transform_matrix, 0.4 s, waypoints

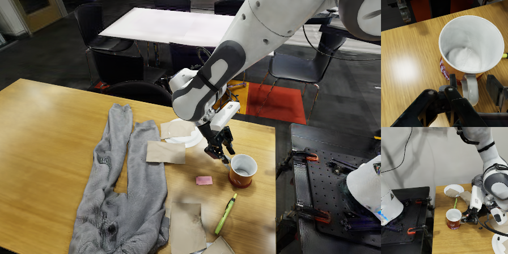R 425 -55 90, -62 22 -75, 34 94 -1, 45. Camera 453 402 696, 17 -67 -72, -97 -25 1
matrix: -0.707 0.342 -0.619 0.425 0.262 0.940 0.220 -0.055 0.657 -0.006 -0.754 0.090; gripper: 0.045

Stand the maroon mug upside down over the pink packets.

matrix: -0.721 0.341 -0.603 0.421 0.263 0.940 0.217 -0.052 0.641 -0.002 -0.768 0.066; gripper: 0.044
